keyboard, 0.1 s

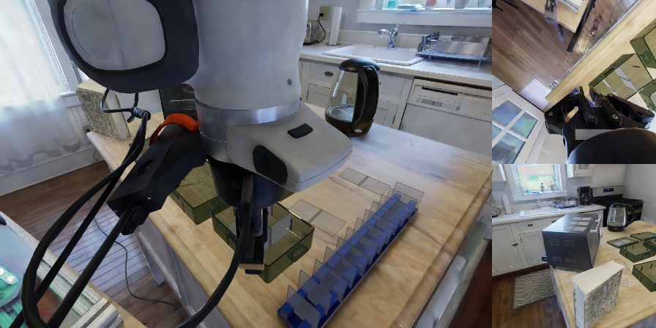R 0 284 215, 1 100 -1, 7 1 100, 22. Camera 384, -2 54 84, 100 4 0

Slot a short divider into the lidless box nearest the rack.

> d9 e4
